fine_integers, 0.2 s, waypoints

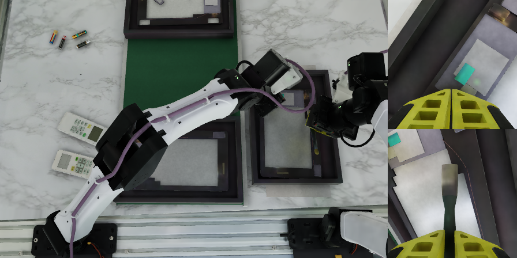R 243 -273 88, 13 25 -96, -35 -89 -28, 8. L 347 -191 36, 29 -49 -82, -87 -50 -1, 0. Camera -1 -2 856, 30 2 -95, -2 -100 -3
24320,-27277,8779,-28141,5398,-1143,824,34718,-19067,3593,23814,-13771,7518,0

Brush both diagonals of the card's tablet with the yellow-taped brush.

24759,-27023,9131,-28038,5360,-1314,0,34953,-18705,3567,23880,-13783,7430,0
